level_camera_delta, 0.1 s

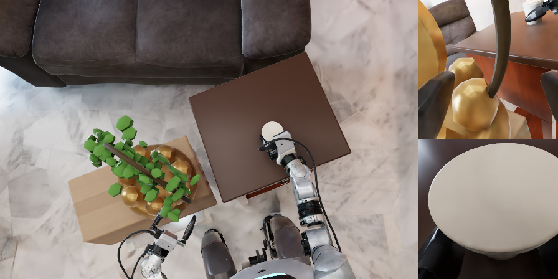R 89 1088 307, -40 35 84, 90 1 43, 47. L -181 1057 69, 46 5 89, 84 28 -45, 76. Camera 1859, -9 96 26, 100 9 0

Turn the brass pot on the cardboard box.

R511487498500500500496 L504499504499504501497
